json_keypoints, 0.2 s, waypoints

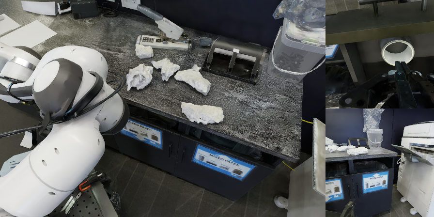R 190 573 11, 27 16 -95, -46 89 2, 4. Camera 271 -220 749, 32 49 -81, 84 -54 1
{"arm": {"points": [157.9, 553.9, 124.6, 195.5, 562.4, 10.4, 184.5, 583.7, 10.9]}}

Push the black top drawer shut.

{"arm": {"points": [122.2, 537.6, 124.9, 154.7, 542.9, 9.1, 145.6, 560.7, 9.1]}}
